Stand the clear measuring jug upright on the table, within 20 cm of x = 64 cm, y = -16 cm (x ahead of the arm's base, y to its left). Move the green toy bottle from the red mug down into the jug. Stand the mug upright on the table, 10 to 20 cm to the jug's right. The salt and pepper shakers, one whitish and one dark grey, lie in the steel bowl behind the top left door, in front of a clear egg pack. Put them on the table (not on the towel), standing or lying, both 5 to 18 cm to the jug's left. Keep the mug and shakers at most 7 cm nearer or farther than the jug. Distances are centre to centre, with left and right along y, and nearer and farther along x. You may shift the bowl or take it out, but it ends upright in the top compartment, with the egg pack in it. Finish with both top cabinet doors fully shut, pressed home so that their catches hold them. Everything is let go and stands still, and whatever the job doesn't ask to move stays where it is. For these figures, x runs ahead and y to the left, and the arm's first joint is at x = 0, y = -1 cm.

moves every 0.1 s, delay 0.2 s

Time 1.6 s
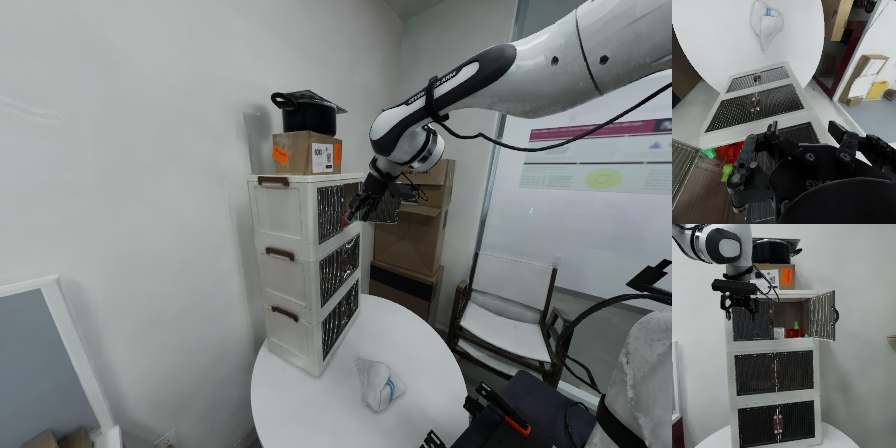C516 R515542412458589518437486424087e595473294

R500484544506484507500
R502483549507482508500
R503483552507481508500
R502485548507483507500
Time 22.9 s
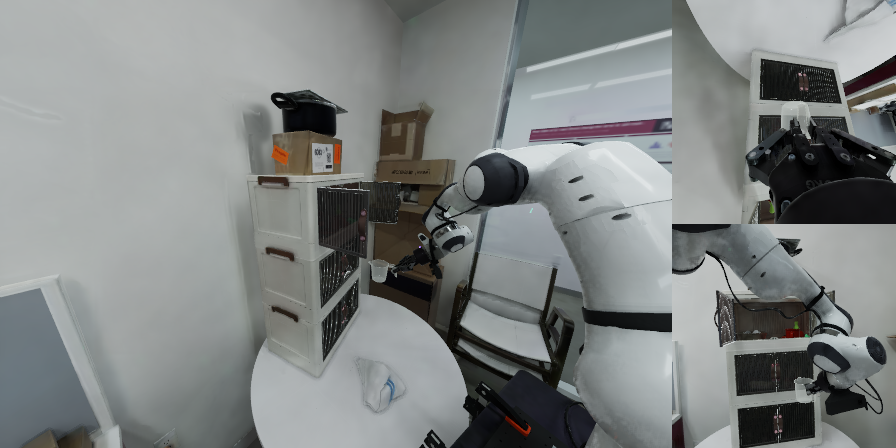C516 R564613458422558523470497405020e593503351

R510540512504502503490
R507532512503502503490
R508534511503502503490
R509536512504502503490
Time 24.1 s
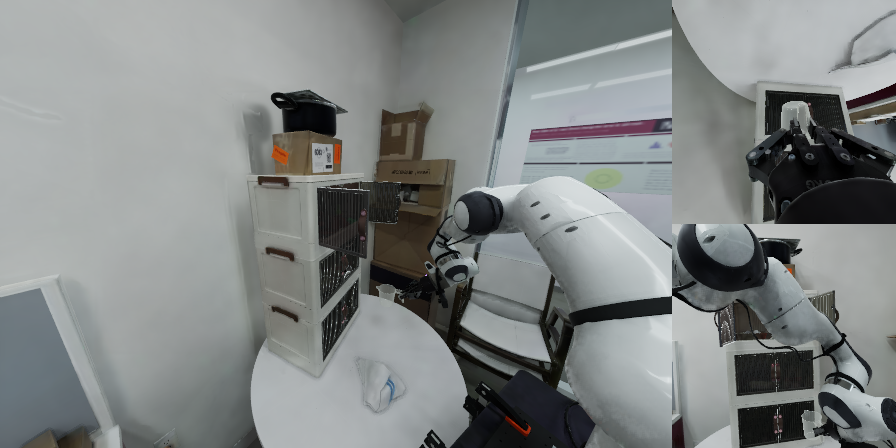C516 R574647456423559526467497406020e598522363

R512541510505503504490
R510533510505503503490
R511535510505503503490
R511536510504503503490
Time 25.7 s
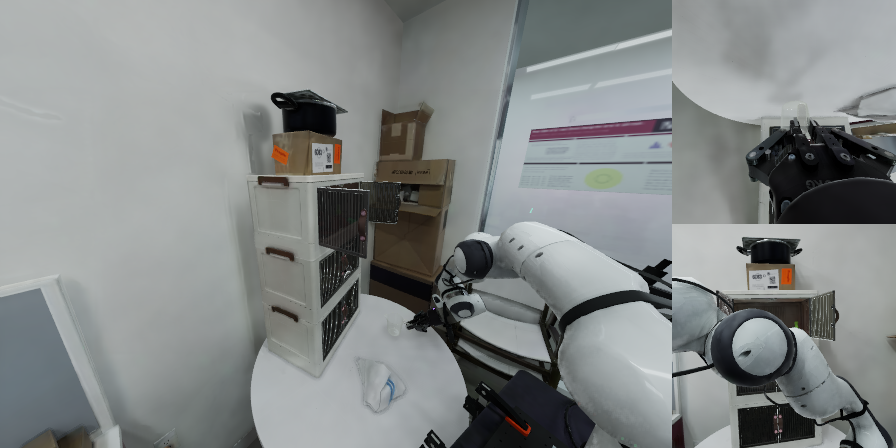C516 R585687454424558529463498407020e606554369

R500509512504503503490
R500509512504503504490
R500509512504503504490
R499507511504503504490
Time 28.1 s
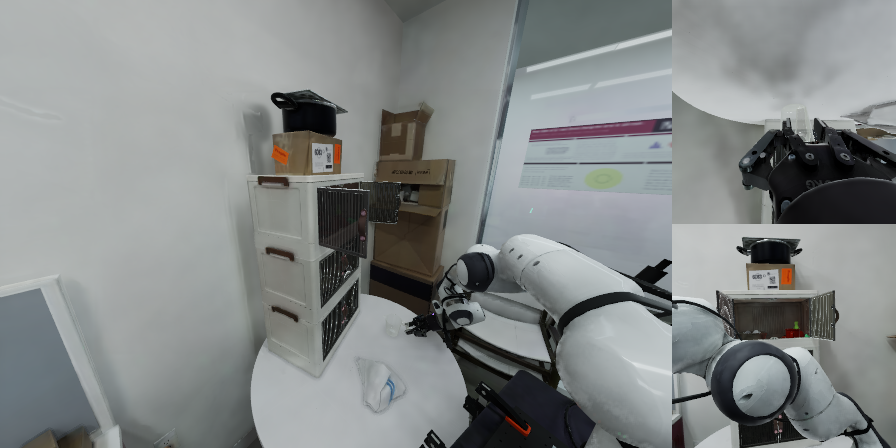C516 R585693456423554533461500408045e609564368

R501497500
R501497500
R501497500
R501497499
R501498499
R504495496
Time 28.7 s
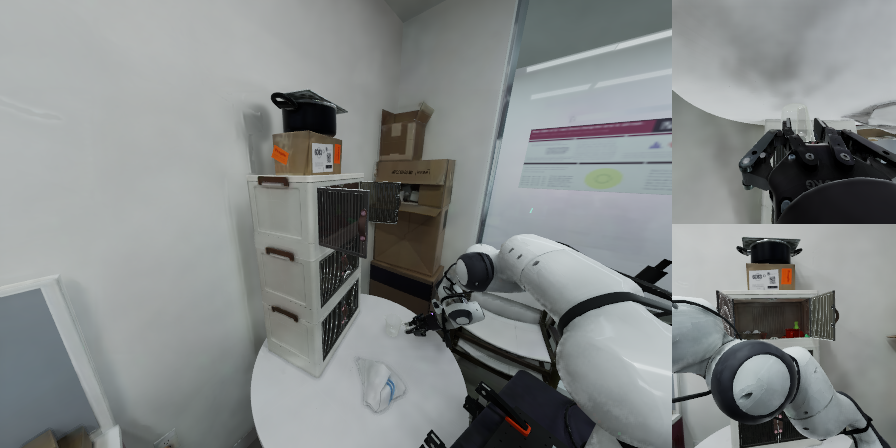C516 R585693457423555533461501408045e609563368

R507492494
R517482490
R526472485
R526462485496501500505
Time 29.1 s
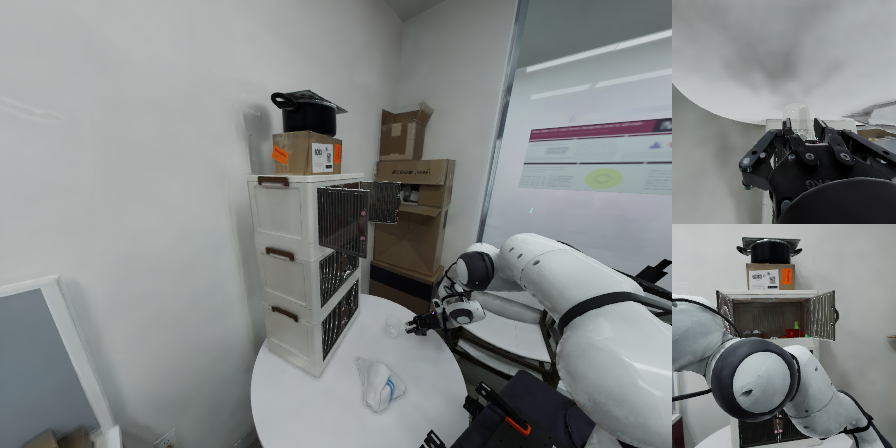C516 R586692457424555533461501408045e609562368

R522454484493503499505
R501440488491504498500
R482430491489505497500
R466424493489505496500
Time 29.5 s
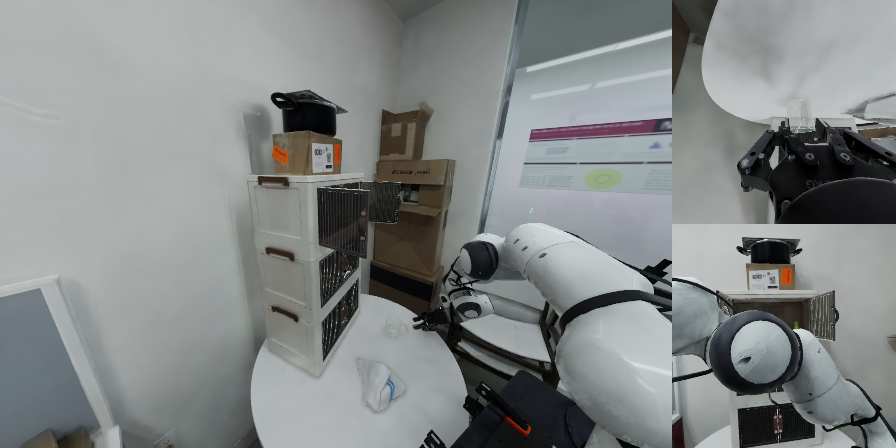C516 R594684457426558535458500409050e610552368

R458423493490504495500
R455424492492504495500
R458426491493504496500
R461427491494505497500
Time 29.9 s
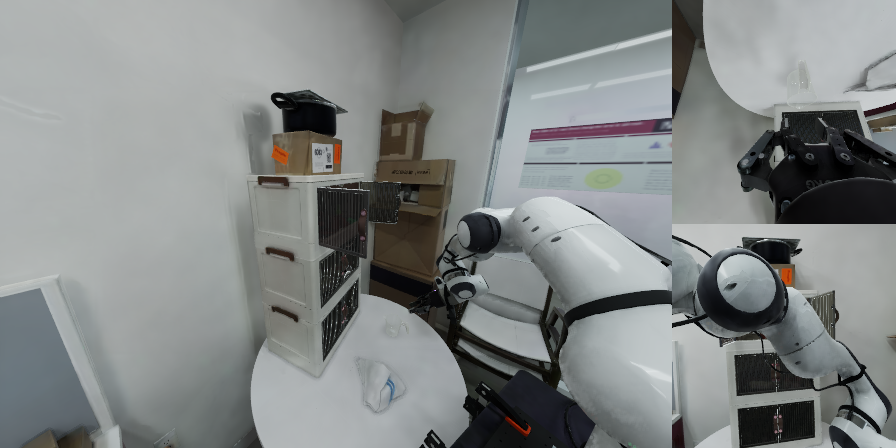C516 R587663460430562535452496412050e604533366

R463428492494505497500
R463429494495505497500
R462429495495504497500
R461429497496504497500
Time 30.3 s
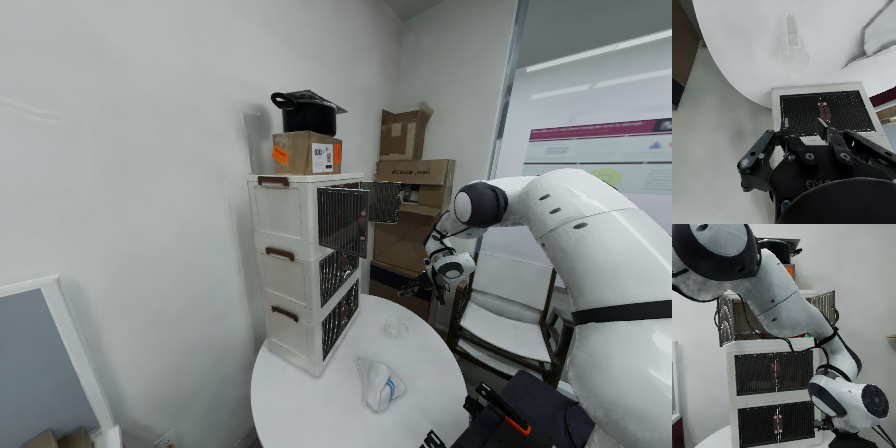C516 R574641462434566537447495415050e595515359

R460430498497504497500
R460431499497504497500
R461432500497504497500
R461432501497504497500
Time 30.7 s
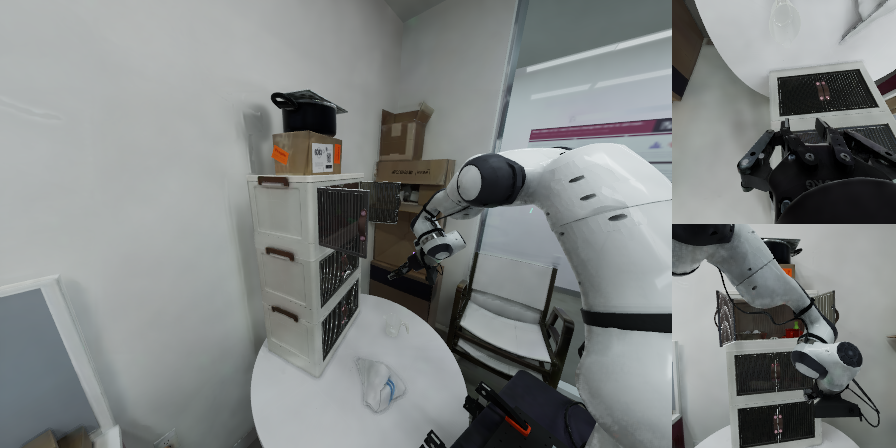C516 R562619464438568539443495418050e589502350

R461432502498505497500
R461433503498505497500
R461434503498505497500
R461434505499505497500
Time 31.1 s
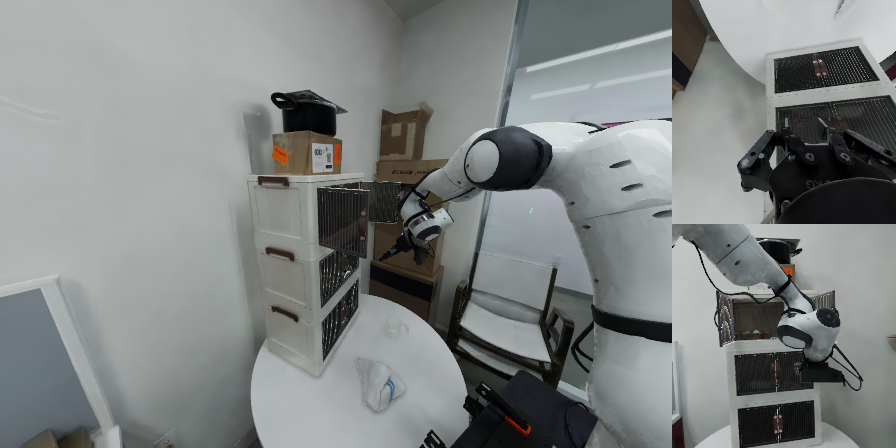C516 R550598466441569541439495421050e585493341

R462434508499505497500
R461433511500505498500
R461433514500505498500
R461434516501506497500
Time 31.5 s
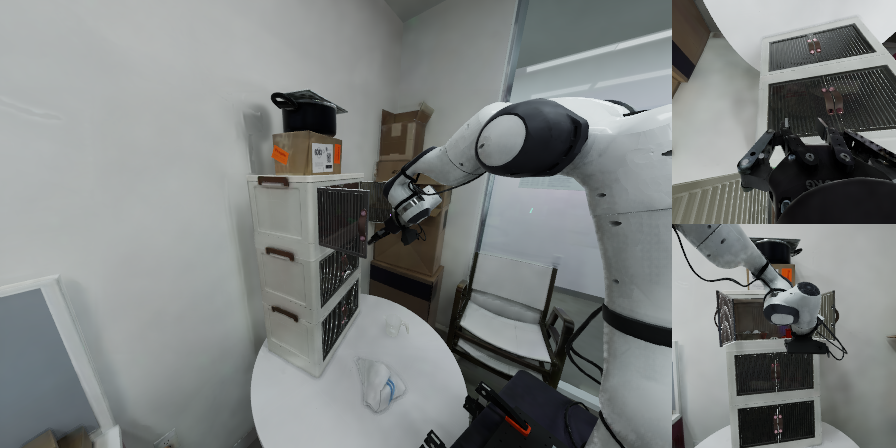C516 R537578467444570544435496424050e582487333

R461435518501506497500
R460439520502507498500
R460442522503508498500
R473462519502507498500
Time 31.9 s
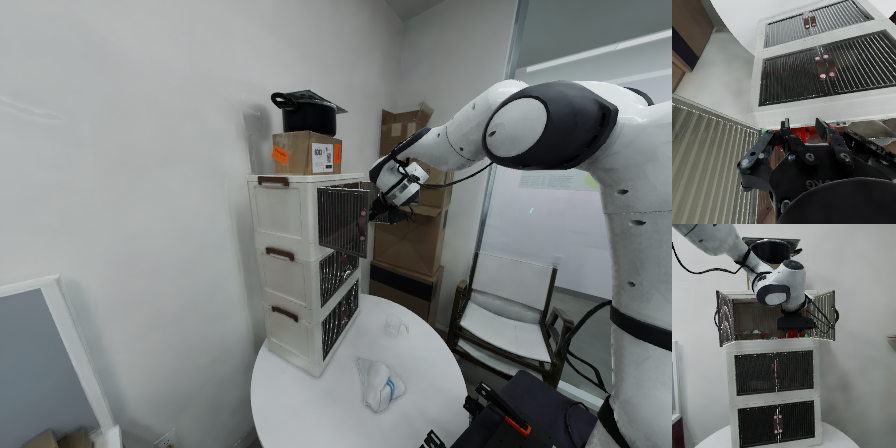C516 R525557470447570547432498427050e580485328

R485481515501504498500
R496497513501503498500
R502504513500502498500
R502506512
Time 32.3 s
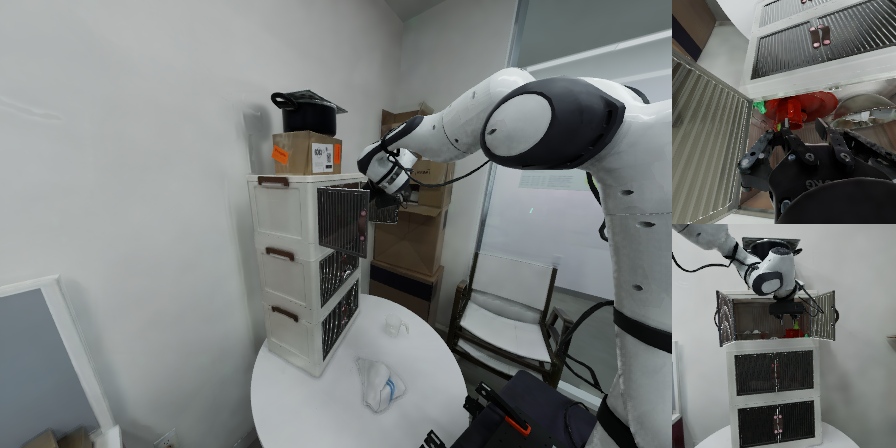C516 R516544472449569551428499430050e577485327

R500505511
R498503509
R498501507
R499500505
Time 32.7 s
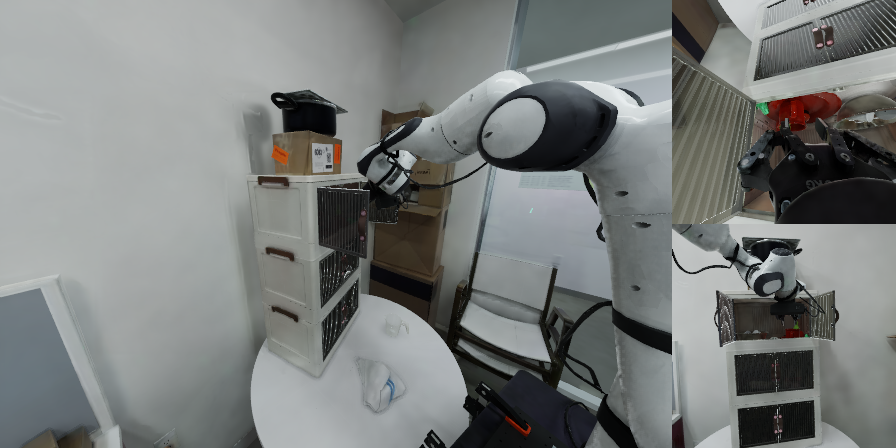C516 R517545473451570552427500431050e577485328

R500499502
hold
R502499499
R502499498
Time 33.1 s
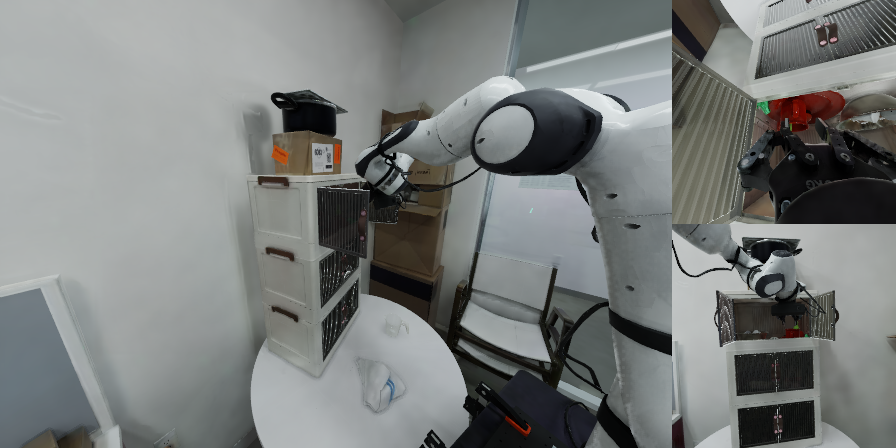C516 R516545475451570552427500432050e576487330

R501500498
R500500497
R499500497
R499500497
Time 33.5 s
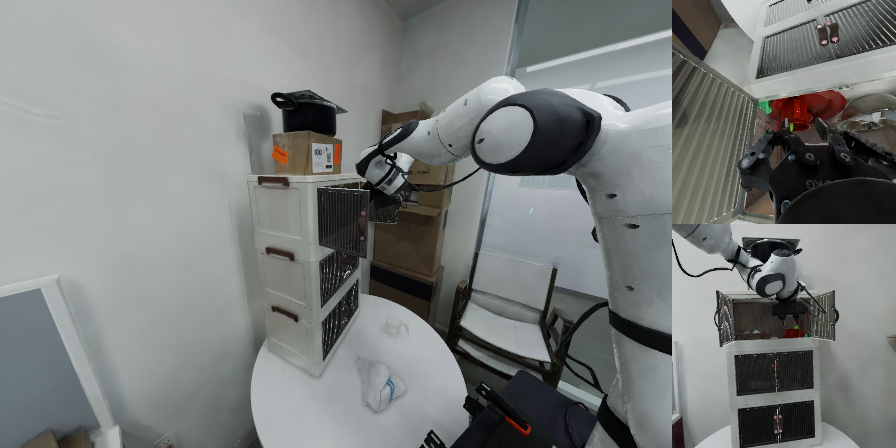C516 R517545476451570553427500432050e576487330

R499500497
R499500497
R497503499
R495506501
R490514507
R486522514
R481529522500499500500
R478533529
R479529530
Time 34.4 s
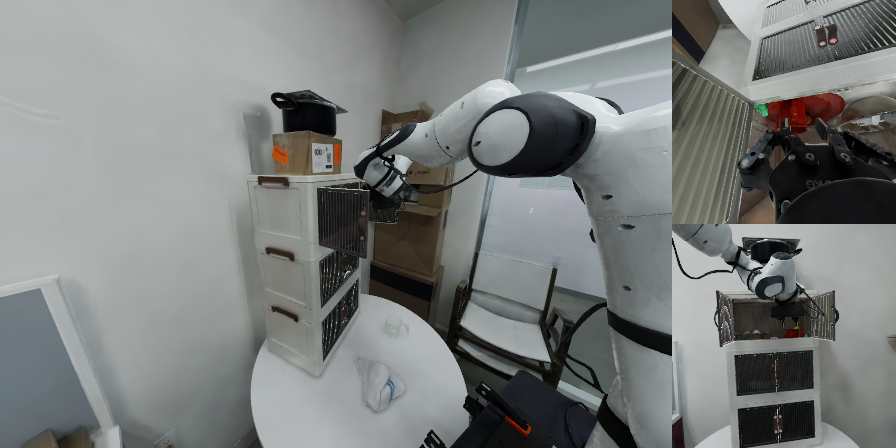C516 R514548476451571551427500431050e575488331

R481525529
R484517526503500502500
R486512523503500502500
R489505518502500502500
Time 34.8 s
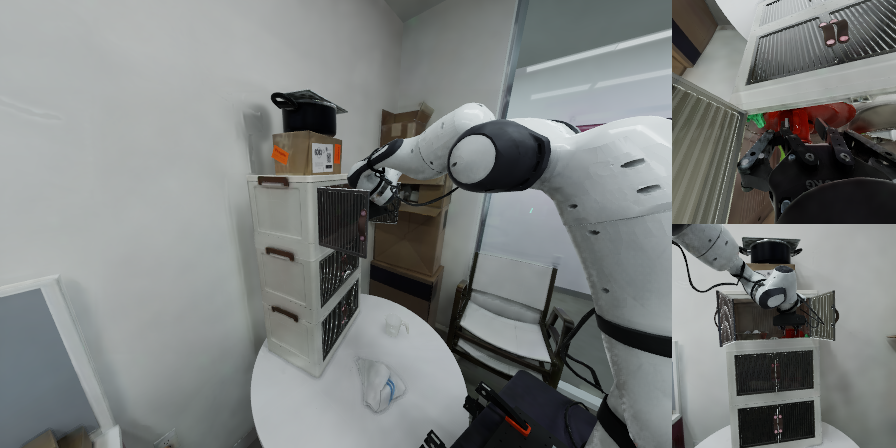C516 R509558481452572550428500430050e572494338

R492501514502500502500
R494499510502501503500
R496498508502501503500
R496498506
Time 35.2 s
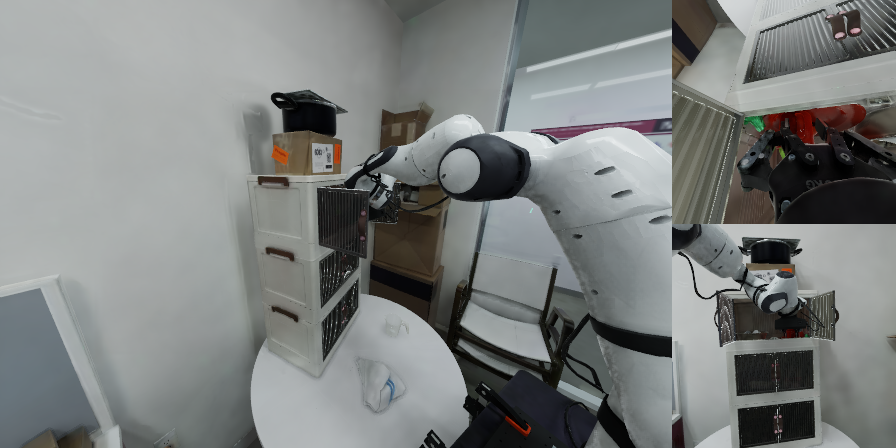C516 R507560484452572550428501430050e570497341

R496499506
R497500506501500501460
R498501504501500501460
R499501503501499500460
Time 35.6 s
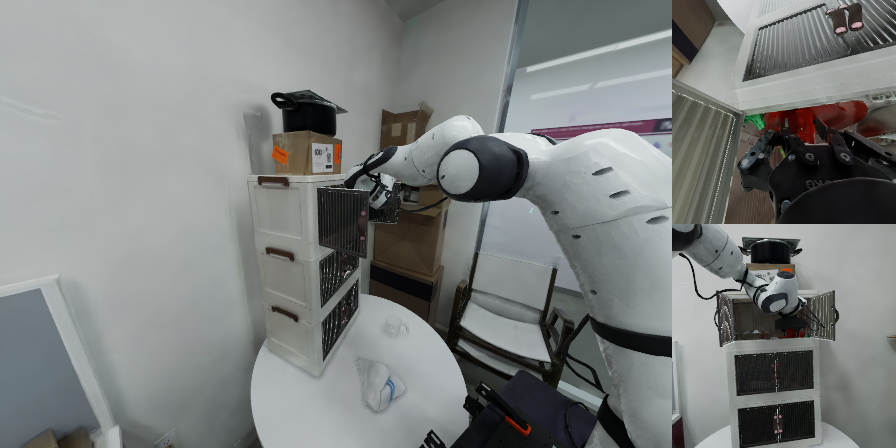C516 R507559485451571551428500431048e570498341

R500500501501499500463
R500499500501499500472
R500499499500500500481
R500499499500500500485
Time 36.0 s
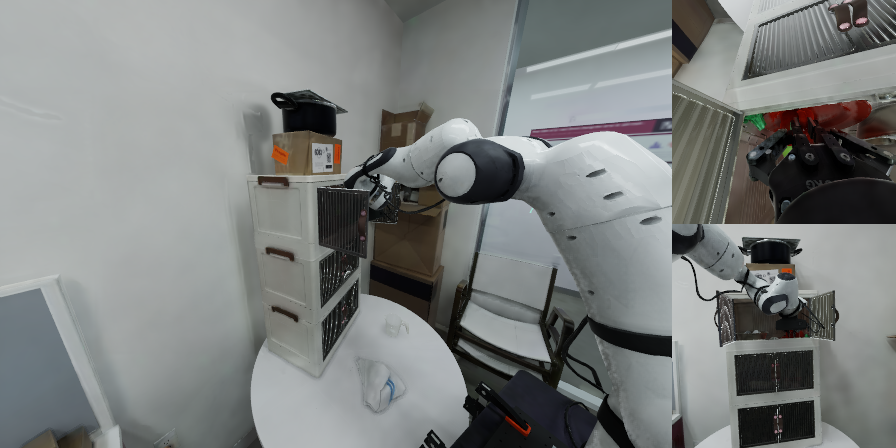C516 R506560486450570552428500431017e569499342

R500499499500500500485
R500499499500500500485
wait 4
R500496499
R501492498
R502481497
R502471495
R504458491
R507450488
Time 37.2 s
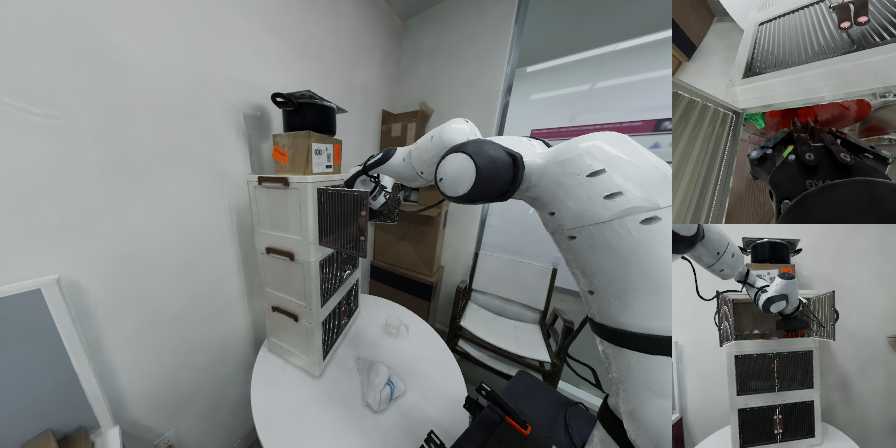C516 R506559486450569552428500431015e570498342

R507461488
R507475490497501499490
R506490492497501498490
R506500494497501498490
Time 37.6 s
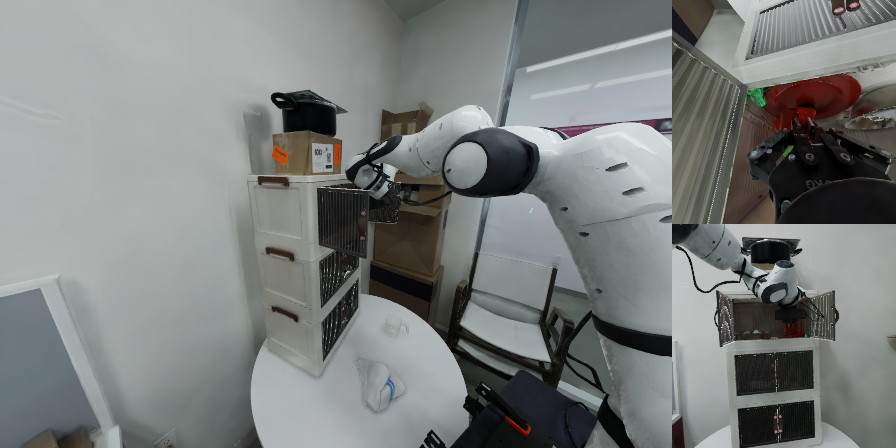C516 R506546485449567553429501430015e571495339

R505503494497501497490
R505503494497501498490
R504502495497501498490
R503500495
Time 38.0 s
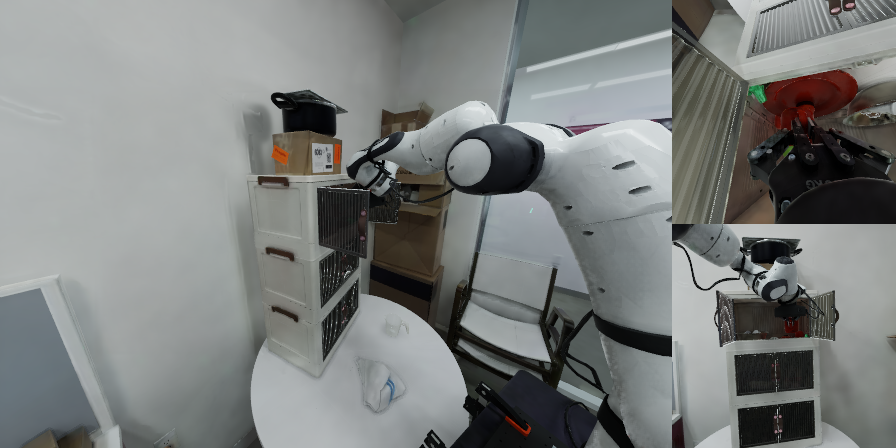C516 R507545484449568553429501430015e572495339

R502499496
R501498497
R500498497
R501499498
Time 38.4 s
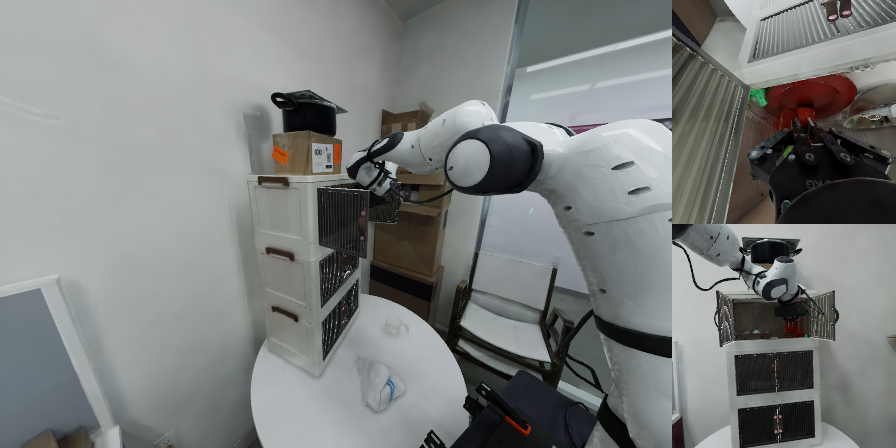C516 R508546484451570552428500431015e571494338

hold
hold
hold
hold
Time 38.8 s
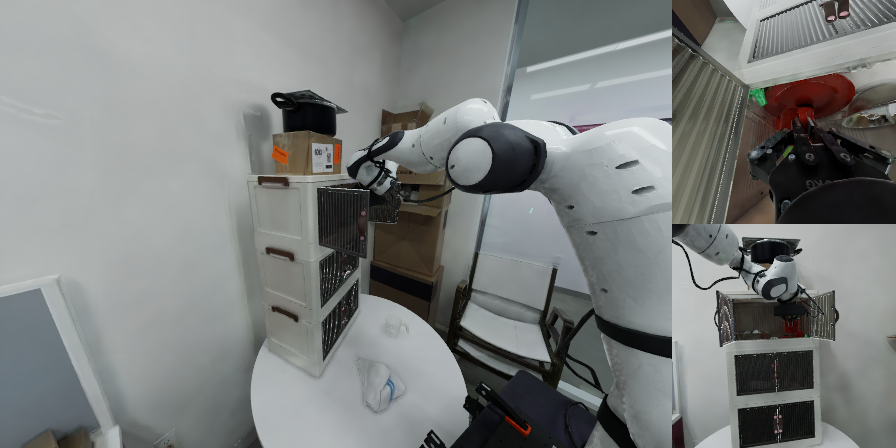C516 R508545483451570551428500431015e572494338

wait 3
R505499496
R511499491
R522498482
R531497474
R536496470
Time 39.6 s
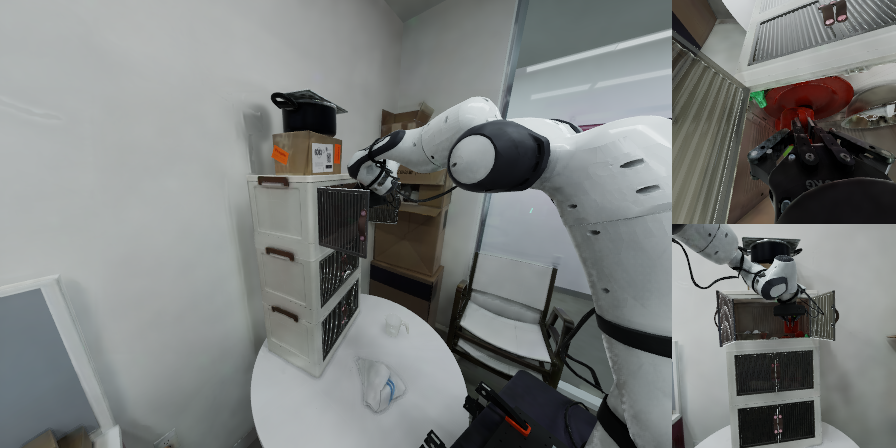C516 R509546482451571551428500431015e573493336

R539493468
R540490467502498502490
R540488466502498503490
R530490474502498503490
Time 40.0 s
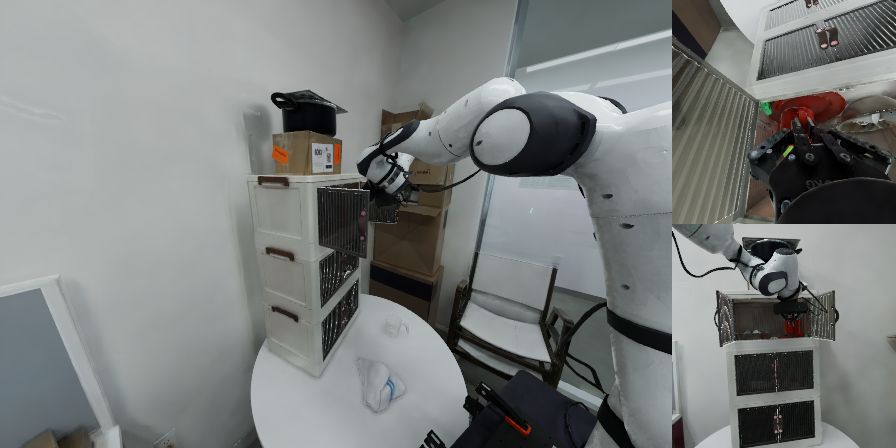C516 R519545475452572550428500431015e578486330

R530498477502498503490
R532505479502497502490
R537511480501497502490
R529508485501497502490
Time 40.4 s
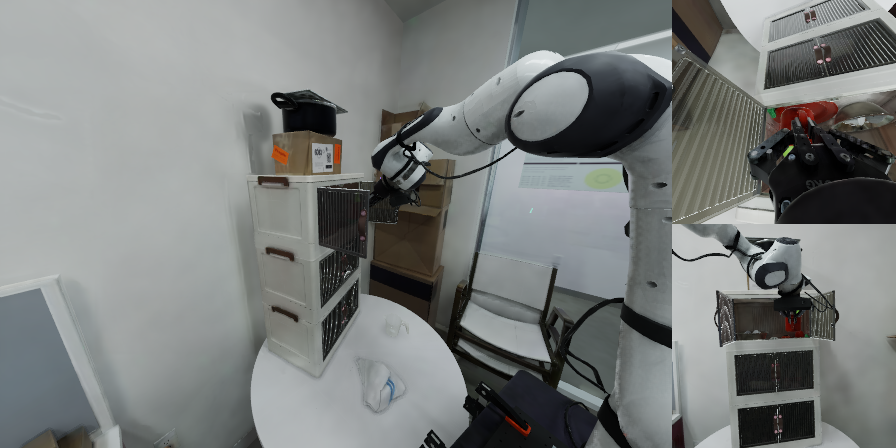C516 R530543468450571550429500430015e583481322

R529513488501498502490
R528517491502498502490
R531523492502498502490
R525519495
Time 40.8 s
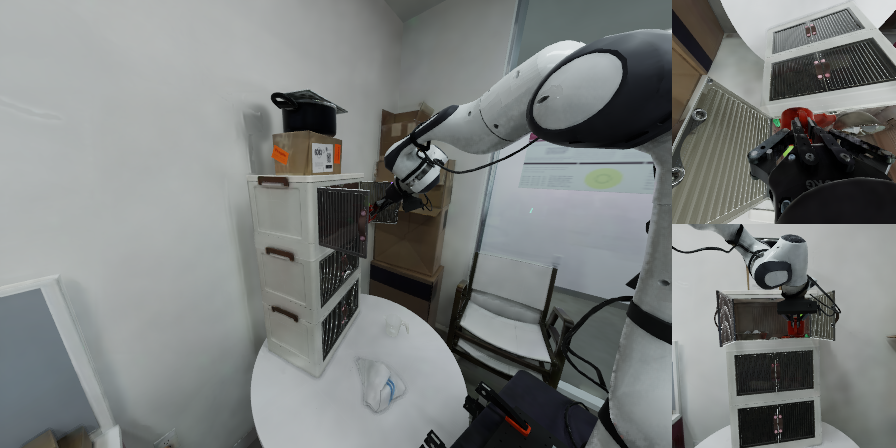C516 R540547463449571549430499429015e587479318

R525522497
R524523499
R526528500
R522522501
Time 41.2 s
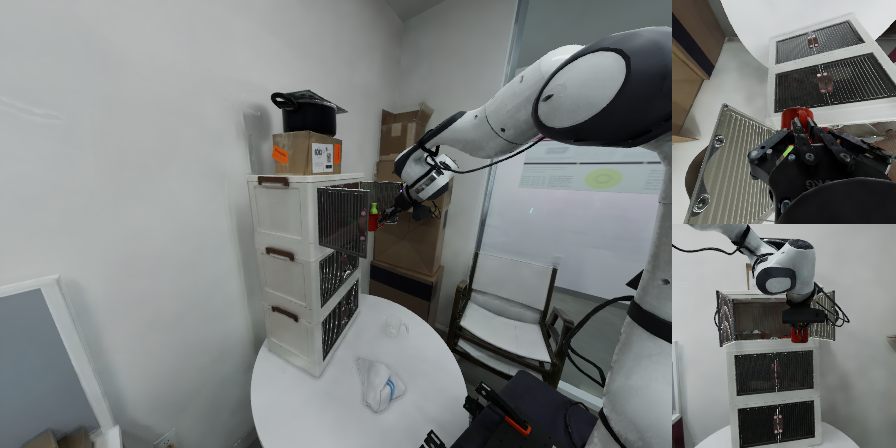C516 R548555461449571549430499428015e589478318

R522526504501499501490
R522529506
R524534508
R519529510
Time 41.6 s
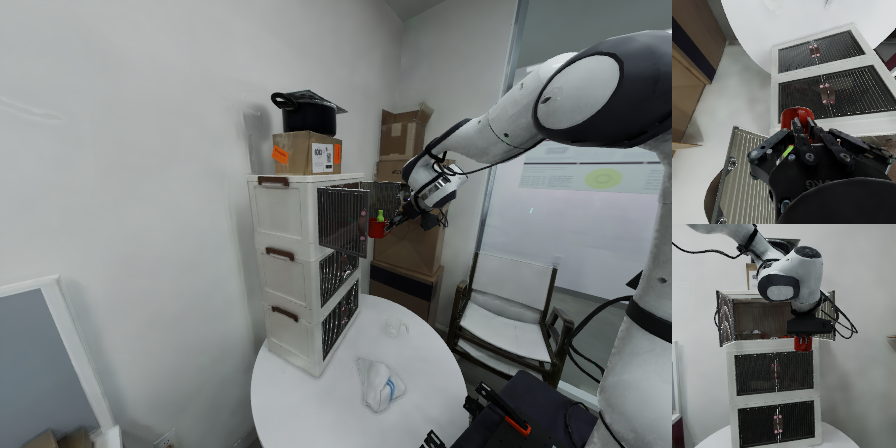C516 R556563459449571548430498428015e590479318

R520531511
R520532511
R522536511502500500490
R518530511
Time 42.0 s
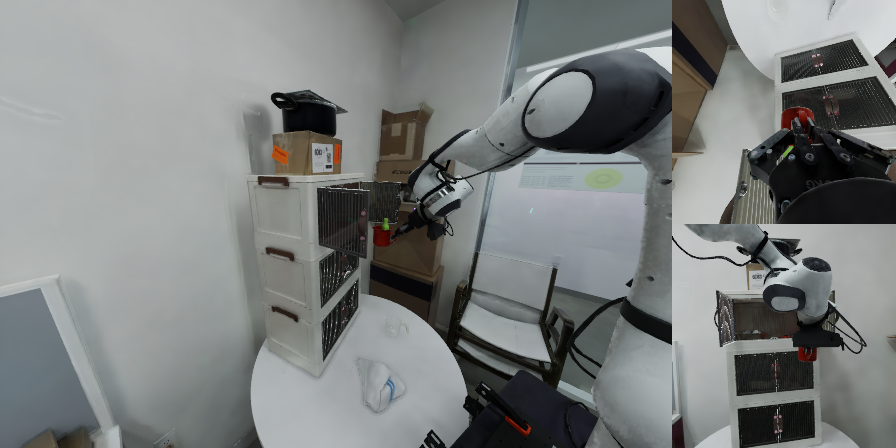C516 R562573458449571548431498428015e590480322

R519532512
R519533513
R522538513
R518531513
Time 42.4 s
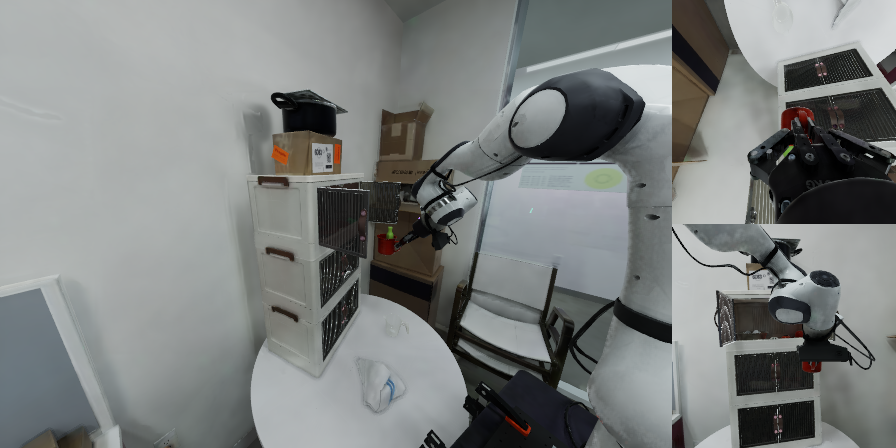C516 R568583458449572547430498428015e591482326

R519533514
R518534515
R520537517503500501490
R516530518503500501490
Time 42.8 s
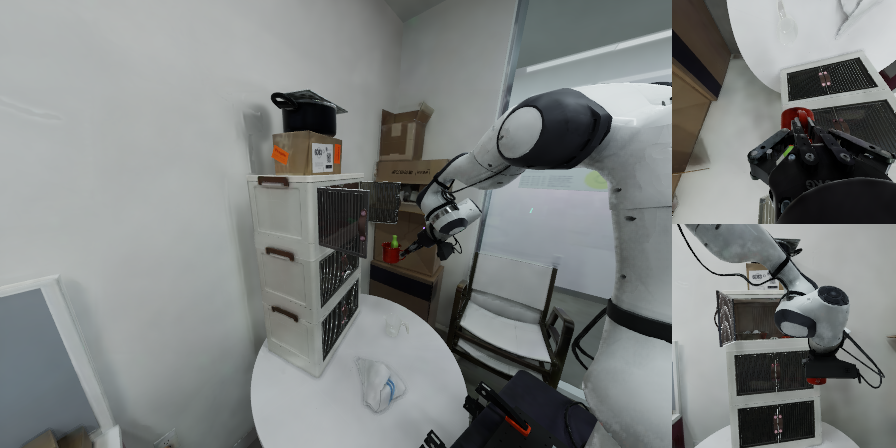C516 R574594458450572547430498428015e591485331

R517532519503500501490
R517534520503500502490
R519539521503500502490
R515532520503500502490
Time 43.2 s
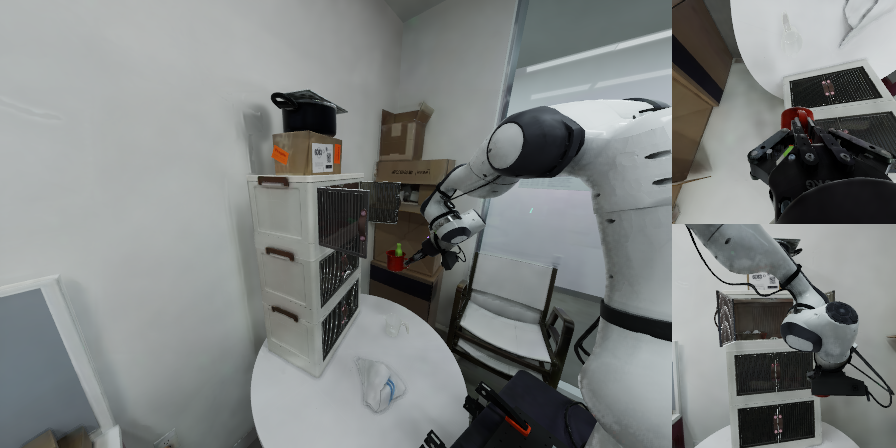C516 R580604458450573547430499428015e592489336

R516535520503500502490
R516536520504500502490
R518540521504500502490
R514533520504500502490
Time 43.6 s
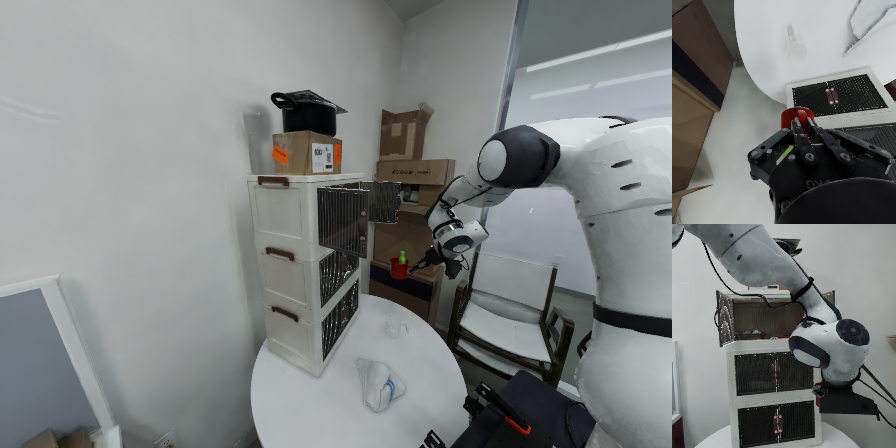C516 R585614458450573547430498428015e593494342

R515536520504500502490
R516538520504501502490
R518542520504501502490
R514535519504501502490
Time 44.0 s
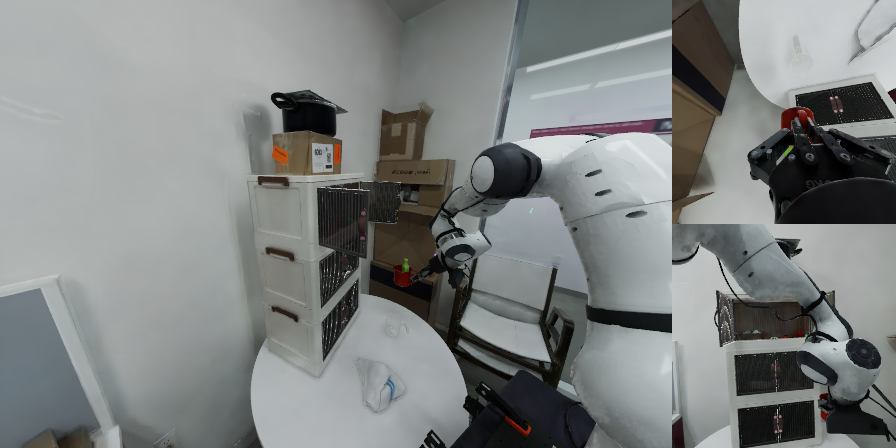C516 R590625459451573547430499428015e595499348

R515537519504500502490
R516539519504500502490
R518543519504500502490
R515536518504501502490
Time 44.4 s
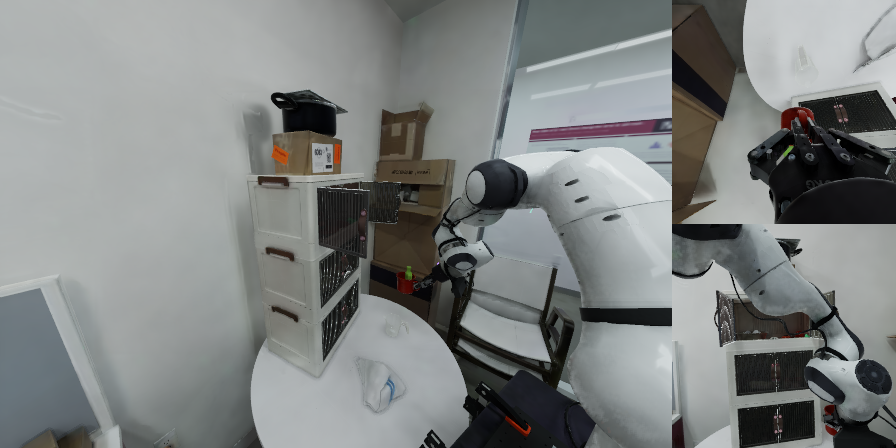C516 R595635460451573547430499428015e597506354

R516539518504501502490
R516540518504501503490
R518544518504501503490
R515537517504501503490
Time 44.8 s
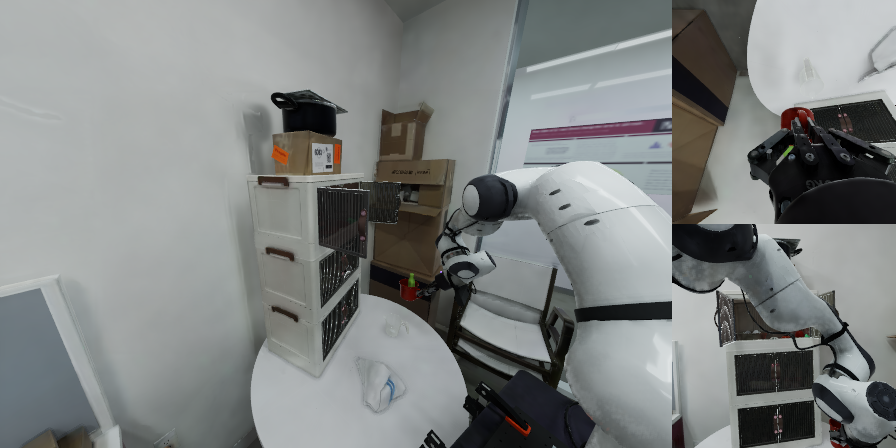C516 R600646460451574547430499428015e599513358

R516540516505501503490
R517541516505500503490
R518545516505500503490
R515538516505501503490
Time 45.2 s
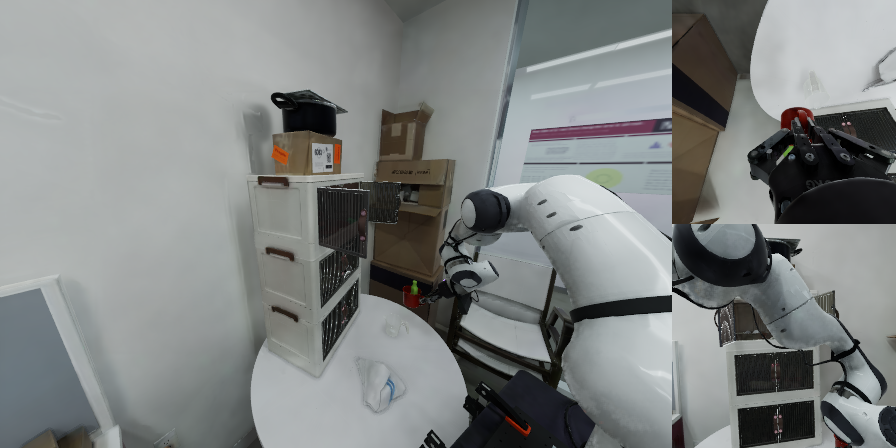C516 R605656460451573547430499428015e602521362

R513541516505501503490
R510544516505501503490
R509544516505501502490
R506549515505501502490
